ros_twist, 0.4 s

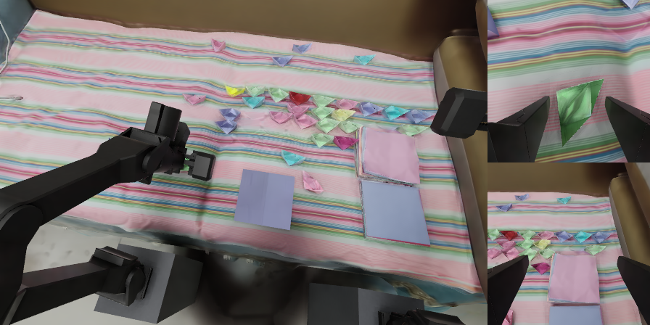R 349 -277 289, 77 2 -64, 1 -100 -2, 86. L 296 242 33, 43 -4 -90, -9 -100 0, 54. Camera 52 45 600, 42 7 -91, 17 -99 0

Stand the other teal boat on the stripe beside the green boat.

right_twist: {linear: {x: 0.000, y: 0.000, z: 0.000}, angular: {x: 0.00, y: 0.00, z: 0.00}}
right_gripper: {position: 0.086}
left_twist: {linear: {x: -0.025, y: 0.003, z: 0.051}, angular: {x: 0.00, y: 0.00, z: 0.00}}
left_gripper: {position: 0.053}
